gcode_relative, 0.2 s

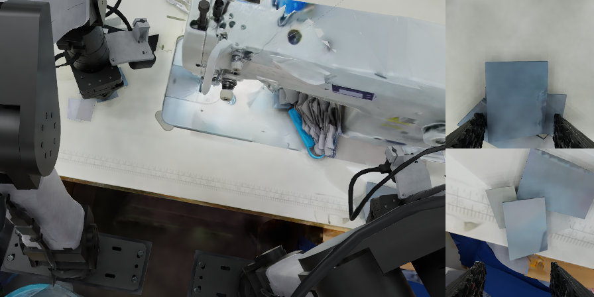R 133 -329 48, -2 2 -100, 27 -96 -2, 49. L 290 181 16, 0 0 -100, -84 -55 0, 52. Camera -3 -2 708, 30 -7 -95, 17 -98 12

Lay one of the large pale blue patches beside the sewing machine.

T1 G91 G1 X0.0 Y0.3 Z0.3 A-0.1 B-0.1 C-0.2 S47.6
T2 G91 G1 X0.5 Y0.7 Z2.4 A0.3 B-0.3 C0.0 S51.9
